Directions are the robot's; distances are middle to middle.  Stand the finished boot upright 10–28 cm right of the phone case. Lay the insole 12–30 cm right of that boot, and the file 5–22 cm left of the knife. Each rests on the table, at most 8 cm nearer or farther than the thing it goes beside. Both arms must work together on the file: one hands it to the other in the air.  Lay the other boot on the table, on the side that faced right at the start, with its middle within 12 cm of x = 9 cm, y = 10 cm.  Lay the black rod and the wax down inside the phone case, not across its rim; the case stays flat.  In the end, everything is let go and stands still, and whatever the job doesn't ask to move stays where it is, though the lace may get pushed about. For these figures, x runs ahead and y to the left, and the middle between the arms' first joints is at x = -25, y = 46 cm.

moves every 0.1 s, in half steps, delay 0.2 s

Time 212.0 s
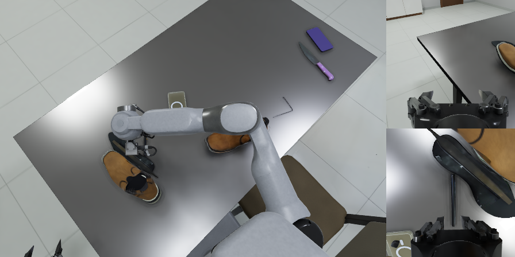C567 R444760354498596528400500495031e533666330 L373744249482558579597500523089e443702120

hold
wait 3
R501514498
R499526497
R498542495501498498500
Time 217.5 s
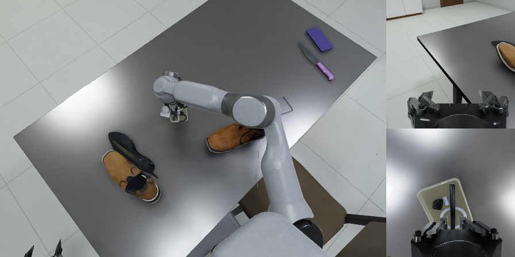C567 R478775396506596527402500519020e546665334 L373744249482558579597500523089e443702120

R500482500
R498470499499500502512
R498464499499500502512e515492501
R497464501499500502521
R496468500499500502515
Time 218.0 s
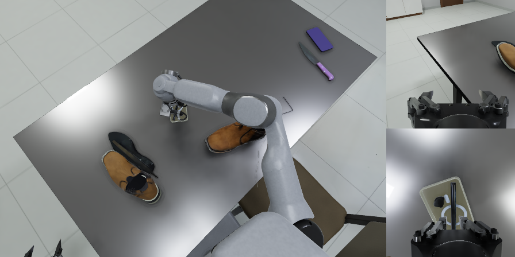C567 R479770396506596527402501519029e546663334 L373744249482558579597500523089e443702120

R496480500499500502509
R497490501
hold
hold
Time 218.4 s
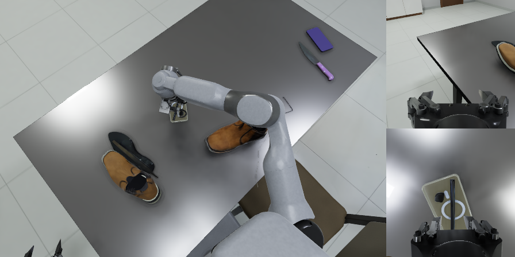C567 R478767396506596527402501518044e548662334 L373744249482558579597500523089e443702120

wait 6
R500496504503498499500e499494497
R503482517509494500500e503480493
R510464536517486497500e507462486
R518444546524478496500e511444476
R528430553528472493500e517428468
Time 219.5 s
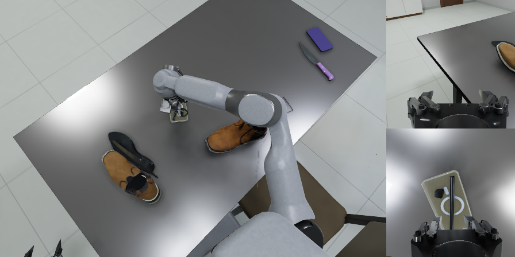C567 R479762400504594533401500514044e549657332 L373744249482558579597500523089e443702120

R545418554527468490500e524416458
R563412549526466488500e529408447
R588408539525468485500e537404436
R611414522517470484500e545404424
